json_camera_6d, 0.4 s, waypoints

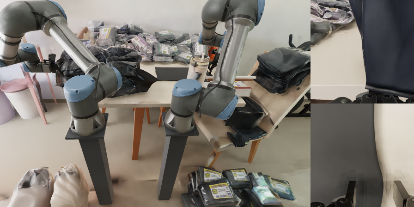R 466 -243 1298, -18 80 58, 98 8 18, 41. L -570 -258 1180, 92 -5 39, 31 70 -64, 1. Camera 574, 7 -80 -60
{"right": {"position": [0.466, -0.243, 1.298], "rotation": [-0.096, -0.599, 0.795, 0.980, 0.084, 0.182], "gripper": 0.041}, "left": {"position": [-0.570, -0.258, 1.180], "rotation": [0.239, -0.712, -0.660, 0.311, 0.700, -0.642], "gripper": 0.001}}

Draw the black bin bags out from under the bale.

{"right": {"position": [0.470, -0.295, 1.260], "rotation": [-0.096, -0.597, 0.796, 0.980, 0.085, 0.182], "gripper": 0.087}, "left": {"position": [-0.570, -0.262, 1.177], "rotation": [0.235, -0.714, -0.659, 0.311, 0.698, -0.645], "gripper": 0.000}}
